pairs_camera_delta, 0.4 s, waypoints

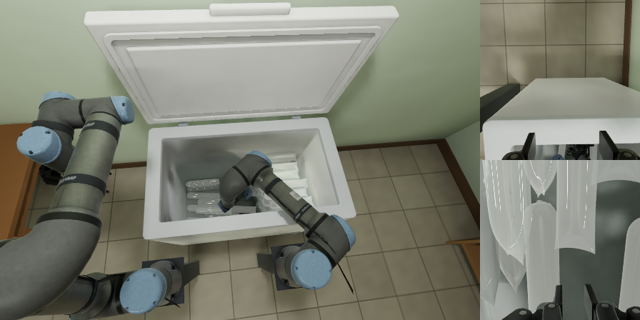R -37 285 1608, 2 61 79, 0 -79 61, 24. L -473 81 784, -5 39 92, -10 -92 38, 64. Camera 1688, 5 -38 -92

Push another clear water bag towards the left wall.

R: position x=-2 y=+17 z=+30 rotation rx=+0.5 ry=+0.0 rz=+0.0 grip=-13 | L: position x=+0 y=+0 z=+0 grip=-1
